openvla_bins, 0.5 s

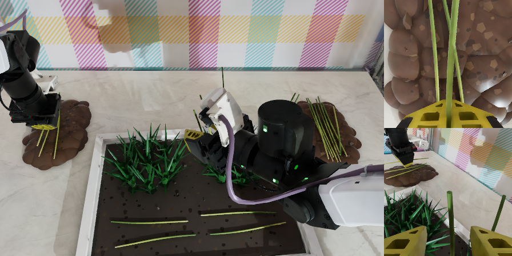R 10 -2 567, -70 -35 62, 65 -67 36, 35. L -346 -7 745, -1 53 85, 100 -4 4, 2. Camera 585, 0 -68 -73

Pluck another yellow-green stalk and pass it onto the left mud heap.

128 128 128 128 128 128 99 128 128 128 128 128 128 0
